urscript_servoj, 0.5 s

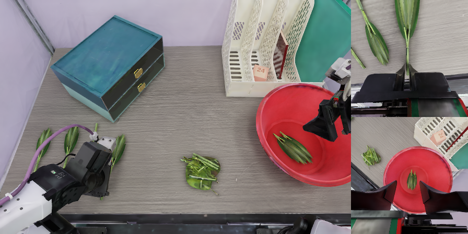R joints -28 76 71 -66 -44 -64, 278 -342 215, 53 51 -68, 69 -72 0, 71. L joints -32 56 23 -36 -10 -21, 149 234 25, 38 -4 -92, -15 -99 -2, 7. Camera -7 4 707, 50 2 -86, 1 -100 -2
servoj([-0.4854, 1.3274, 1.2454, -1.1538, -0.7682, -1.1085]) # right
rq_move(45) # right
servoj([-0.5577, 0.9759, 0.3956, -0.6334, -0.1814, -0.3720]) # left
rq_move(235) # left

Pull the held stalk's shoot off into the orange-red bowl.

servoj([-0.2523, 1.2041, 1.2216, -1.1430, -0.8417, -1.1766]) # right
rq_move(42) # right
servoj([-0.6384, 1.0011, 0.7101, -0.7965, -0.1246, 0.0030]) # left
rq_move(248) # left
